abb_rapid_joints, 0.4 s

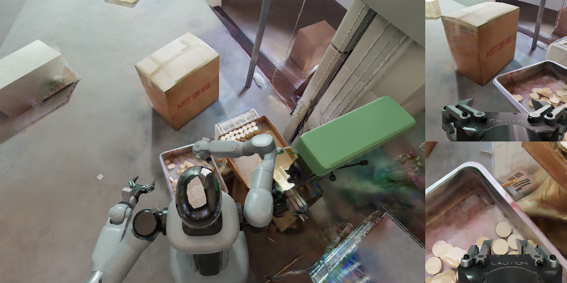R joints 17 72 -78 88 159 9 67, 448 -7 621, 14 -6 -99, -36 -93 1, 41. L joints 133 -53 -70 -136 -45 17 9, 299 331 784, 79 -20 -58, -24 -97 0, 101. Camera -144 -34 2044, 46 -2 -89, -5 -100 -1
T_ROB_R: MoveAbsJ [16.9,72.2,-78.5,88.1,158.8,9.3,67.5], vmax, fine, tool0;
T_ROB_R: g_MoveTo 41.5;
T_ROB_L: MoveAbsJ [133.2,-52.9,-69.5,-135.9,-45.5,17.1,8.7], vmax, fine, tool0;
T_ROB_L: g_MoveTo 101.0;

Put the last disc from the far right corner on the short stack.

T_ROB_R: MoveAbsJ [11.5,72.3,-72.7,86.1,155.4,10.7,71.0], vmax, fine, tool0;
